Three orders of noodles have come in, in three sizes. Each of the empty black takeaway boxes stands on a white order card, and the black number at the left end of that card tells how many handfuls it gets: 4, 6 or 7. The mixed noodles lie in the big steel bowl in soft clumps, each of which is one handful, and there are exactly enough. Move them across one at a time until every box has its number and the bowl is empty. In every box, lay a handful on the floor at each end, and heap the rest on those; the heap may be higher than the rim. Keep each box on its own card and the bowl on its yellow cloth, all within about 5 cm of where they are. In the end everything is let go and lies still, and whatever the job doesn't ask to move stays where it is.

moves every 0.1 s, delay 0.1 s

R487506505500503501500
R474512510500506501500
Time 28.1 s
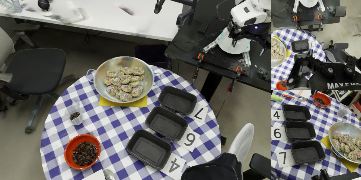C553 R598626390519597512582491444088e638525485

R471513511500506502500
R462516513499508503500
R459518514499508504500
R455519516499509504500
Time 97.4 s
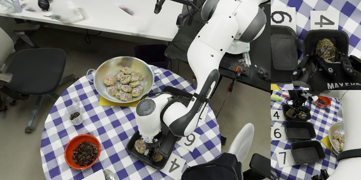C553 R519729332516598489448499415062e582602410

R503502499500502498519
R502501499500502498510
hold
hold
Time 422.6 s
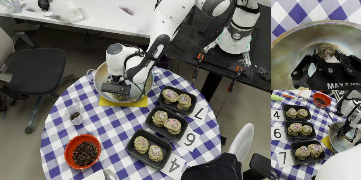C553 R473730416498600499402498518055e562589437

R510425506501476498490
R516423508502474497490
R520423510503473496490
R522425511503472496490
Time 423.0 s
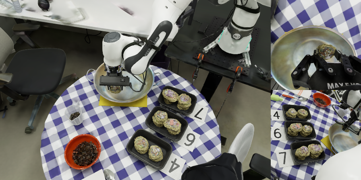C553 R470714415496600498400496498055e564579439

R523445511503480495490
R523464511502487495490
R523482510502493495490
R521492510502495496490
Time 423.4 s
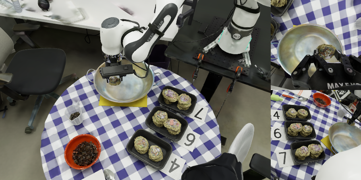C553 R470699415497600498402496481055e567569441

R519494508502496496490
R517493507502496497490
R514491505501497497490
R510491503
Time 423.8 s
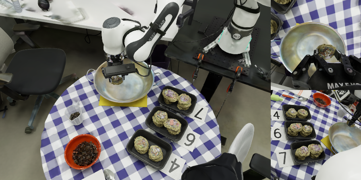C553 R474700417499600500402499478055e568567442

R506493502
R502496501
hold
R498503500
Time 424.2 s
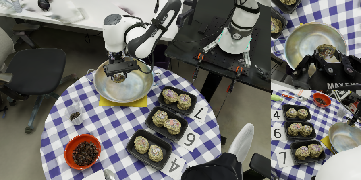C553 R476697417500600499403500477055e569564442

R498504500
R497503499
R497503499
R497503499
R497503499
R497503499
R497502499
R496502499
R496501499
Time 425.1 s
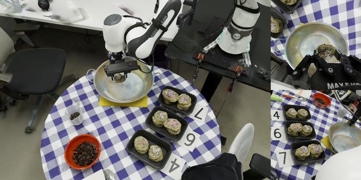C553 R476698417501600500403501477055e569564442

R496501499
R497500499
R498500500
hold
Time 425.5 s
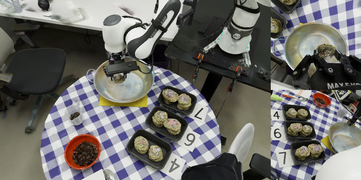C553 R475698417501600499403500477055e569565442

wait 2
R515500499500496500490
R530501496500491500490
R533500496500490501490
R543497495500487501490
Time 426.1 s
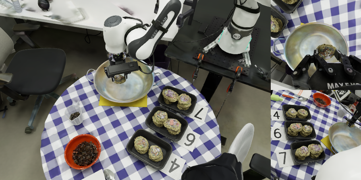C553 R477699417501600500404501474055e569564442

R550493495500485501490
R557491495500484501490
R561490496500483501490
R563490497500483501490
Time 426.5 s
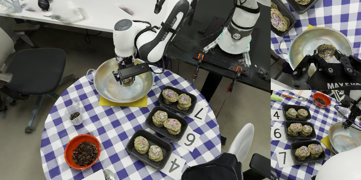C553 R488701414501600500408501461055e573560442

R563490498500482502490
R563490499500482502490
R563491499500482502490
R562491499499482501490
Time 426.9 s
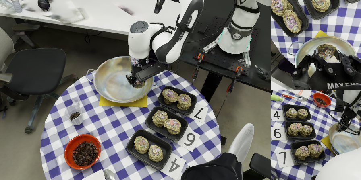C553 R505701411501600500417501444055e579553442

R561490499499483501490
R561490500499483501490
R560490501500483502490
R560491500500482502490
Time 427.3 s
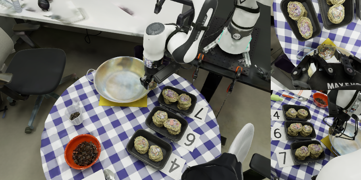C553 R520701409502600500427501431055e584548443

R560491500499482502490
R560492500499482502490
R559495501499482502490
R558498501499482501490
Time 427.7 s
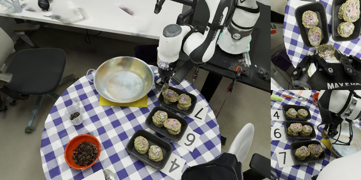C553 R535702407501600500440501420055e589544442

R557501501499483501490
R548511502499486502490
R539517503500489502490
R530521504500491502490
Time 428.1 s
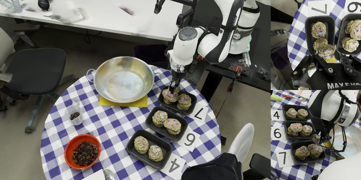C553 R549705405501600500452501412055e591543441

R520517504500494501490
R510518505500496501490
R504517505
R501517505
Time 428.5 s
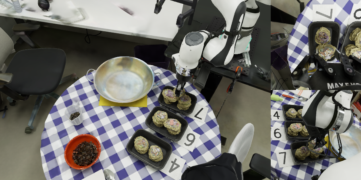C553 R553710406502600501456501410055e590546438

R500514503
R499513503
R498512503
R498511503
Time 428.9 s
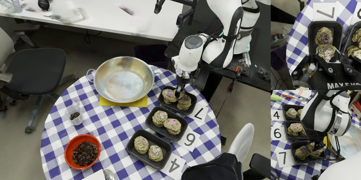C553 R554714406501600501456501410055e588549435

R498508503
R499505503
R499503504
R499503504
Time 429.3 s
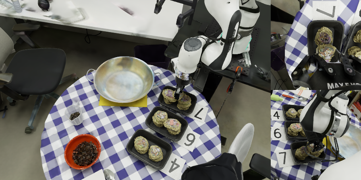C553 R553716406501600501456501410055e587551434

R499504504
R500505504
R500506504
R500504504
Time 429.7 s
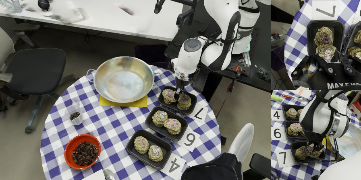C553 R553717406501600501456501410055e586551434

R500503504
R499501504499499502525
R499500504499499502525
R500500504499499501525
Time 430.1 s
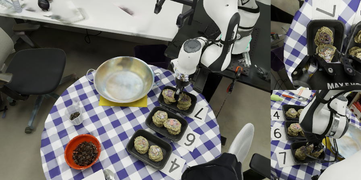C553 R553718405501600501456501410061e586552433

R500500505499499501519
R501501505499499501510
R502500505
R503500504
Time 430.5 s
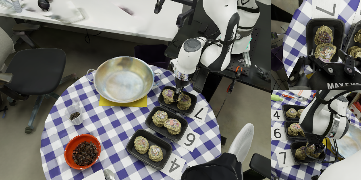C553 R552718406500600500457500410080e585552433

R503499502
R502499500
hold
hold
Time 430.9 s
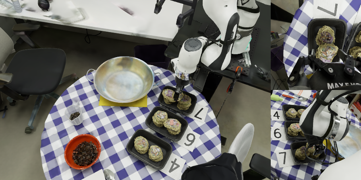C553 R553718406500600499458499409080e585552434

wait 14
R500496501
R500492501
R500485501
R501480501
R502466502
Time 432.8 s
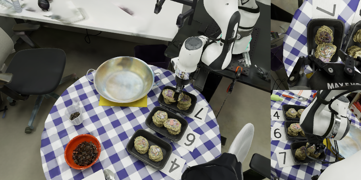C553 R552716406499600498457498410080e587550436

R503454503
R501438500502503498508
R500427498502504498508
R497420492502506499506
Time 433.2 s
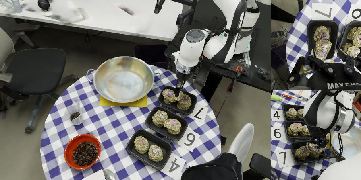C553 R552705405499600498457498410085e593543441

R496418487502507499500
R496420483502508499500
R495423479501508499500
R496446484501506499500
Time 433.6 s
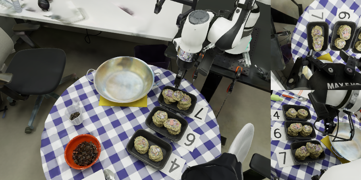C553 R549679401499600499451498413088e608531453

R498469490501504499500
R501490496502503498500
R502501498503502498500
R502504498503502498500
